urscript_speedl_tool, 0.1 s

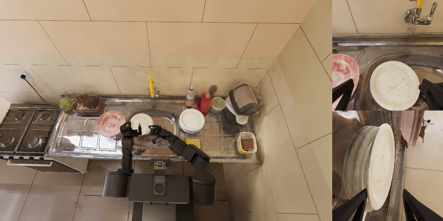R -136 1298 580, -85 21 48, -19 -98 9, 52. L -252 1132 538, 3 37 93, 100 1 -4, 99. Camera 1305, -1 87 50, 100 1 0

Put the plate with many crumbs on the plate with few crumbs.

speedl(in_tool([0.000, 0.000, 0.000, -0.07, 0.02, 0.00]), a=5) # right
rq_move(119) # right
speedl(in_tool([0.000, 0.000, 0.000, 0.00, 0.00, 0.00]), a=5) # left
rq_move(2) # left
